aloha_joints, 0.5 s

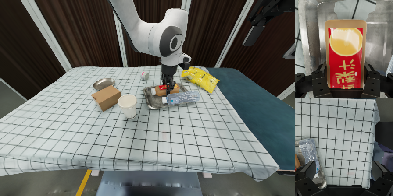R joints 0 -41 1 -154 1 112 45, 323 -243 301, -2 0 -100, -100 -1 2, 85. L joints -24 37 -10 -106 9 142 -8, 541 -96 31, 0 0 -100, -97 -25 0, 49. Camera 105 -11 357, 74 4 -67, 4 -100 -2
[-0.415, 0.648, -0.166, -1.848, 0.165, 2.487, -0.139, 0.57, 0.001, -0.712, 0.011, -2.684, 0.009, 1.947, 0.785, 1.00]

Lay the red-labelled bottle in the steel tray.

[-0.417, 0.649, -0.164, -1.848, 0.165, 2.488, -0.139, 0.80, 0.001, -0.712, 0.011, -2.684, 0.009, 1.947, 0.785, 1.00]
